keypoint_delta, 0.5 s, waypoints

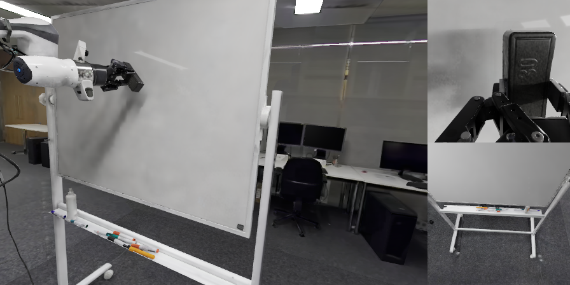R -347 -90 882, 53 -9 84, 55 -72 -42, 52. Camera 680, 1 17 99, 100 -7 0

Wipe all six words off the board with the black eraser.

R502514485522470483478529517
